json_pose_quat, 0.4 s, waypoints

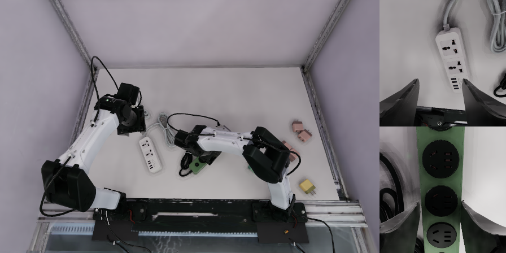R 233 -43 34, 41 -38 -83, -71 -71 -3, 46. L 273 250 158, 35 5 -93, 14 -99 -1, 50. Camera -152 10 945, 49 3 -87, 1 -100 -3
{"right": {"position": [0.233, -0.043, 0.034], "rotation": [0.099, 0.883, -0.369, 0.273], "gripper": 0.046}, "left": {"position": [0.273, 0.250, 0.158], "rotation": [0.015, -0.981, -0.067, -0.181], "gripper": 0.050}}

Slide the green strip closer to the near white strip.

{"right": {"position": [0.208, -0.032, 0.033], "rotation": [0.118, 0.881, -0.379, 0.259], "gripper": 0.000}, "left": {"rotation": [0.016, -0.981, -0.067, -0.180], "gripper": 0.048}}
